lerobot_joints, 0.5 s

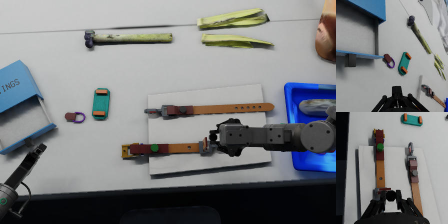R joints 95 65 -113 -106 47 10 38, 412 -122 146, 18 67 -71, 98 -5 21, 19. L joints 27 39 -24 -119 -117 35 34, 420 323 108, 78 -30 -55, 31 -58 75, 0. Camera 279 3 850, 28 -2 -96, -6 -100 0
{"right_j1.pos": 95.0, "right_j2.pos": 65.2, "right_j3.pos": -112.7, "right_j4.pos": -105.6, "right_j5.pos": 46.7, "right_j6.pos": 10.0, "right_j7.pos": 38.1, "right_grip.pos": 26, "left_j1.pos": 27.0, "left_j2.pos": 38.9, "left_j3.pos": -24.2, "left_j4.pos": -118.7, "left_j5.pos": -117.0, "left_j6.pos": 34.7, "left_j7.pos": 33.6, "left_grip.pos": 0}

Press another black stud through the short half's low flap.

{"right_j1.pos": 97.1, "right_j2.pos": 62.4, "right_j3.pos": -112.8, "right_j4.pos": -104.6, "right_j5.pos": 54.7, "right_j6.pos": 27.2, "right_j7.pos": 40.2, "right_grip.pos": 10, "left_j1.pos": 27.0, "left_j2.pos": 43.2, "left_j3.pos": -20.3, "left_j4.pos": -120.3, "left_j5.pos": -105.5, "left_j6.pos": 31.7, "left_j7.pos": 40.6, "left_grip.pos": 0}
